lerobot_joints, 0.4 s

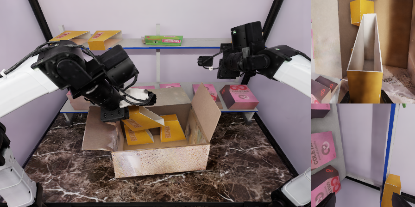R joints 32 86 93 -36 24 -76, 420 -255 362, 90 1 -44, 44 -3 90, 72. L joints -66 97 116 -85 -19 25, 197 98 305, 45 -22 -86, -89 -12 -44, 31. Camera -173 0 653, 76 1 -65, 0 -100 -1
{"right_j1.pos": 32.4, "right_j2.pos": 85.8, "right_j3.pos": 93.2, "right_j4.pos": -36.1, "right_j5.pos": 24.4, "right_j6.pos": -75.8, "right_grip.pos": 79, "left_j1.pos": -66.2, "left_j2.pos": 96.5, "left_j3.pos": 116.1, "left_j4.pos": -85.5, "left_j5.pos": -19.4, "left_j6.pos": 24.5, "left_grip.pos": 35}

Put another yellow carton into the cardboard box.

{"right_j1.pos": 24.4, "right_j2.pos": 81.4, "right_j3.pos": 80.6, "right_j4.pos": -10.0, "right_j5.pos": 26.2, "right_j6.pos": -84.9, "right_grip.pos": 89, "left_j1.pos": -66.9, "left_j2.pos": 95.9, "left_j3.pos": 116.0, "left_j4.pos": -88.4, "left_j5.pos": -19.4, "left_j6.pos": 23.8, "left_grip.pos": 32}
